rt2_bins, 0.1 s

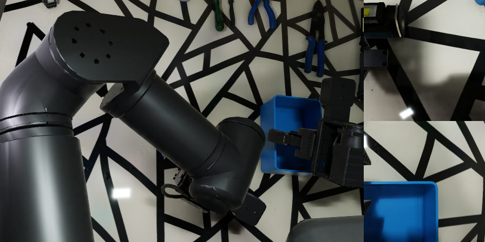R 288 -201 126, 30 -3 -95, -10 -99 0, 42. L 218 -12 40, 27 -16 -95, -81 49 -31, 21. Camera 150 204 853, 23 -22 -95, -5 -97 22

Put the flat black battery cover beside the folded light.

0 128 128 128 128 128 128 155 127 128 126 128 128 128 255
